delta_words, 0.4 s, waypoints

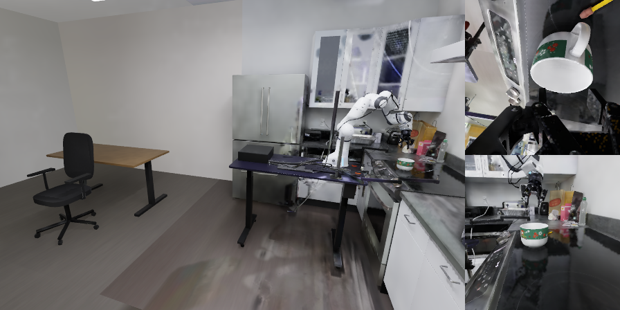R 1553 505 2026, -31 77 -56, 94 18 -28, 50. Camera 687, 0 27 96, 100 0 0

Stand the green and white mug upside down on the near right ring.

R right 17 down 105 near 8 tipnear 16 cw 15 tipright 3
